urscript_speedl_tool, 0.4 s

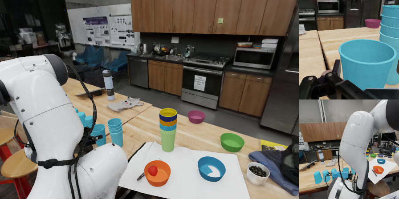R -305 565 765, 83 9 55, 55 -1 -83, 88. Camera 653, -2 43 90, 100 4 0

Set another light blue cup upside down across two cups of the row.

speedl(in_tool([-0.029, 0.001, 0.002, 0.00, 0.00, 0.00]), a=5)
rq_move(0)
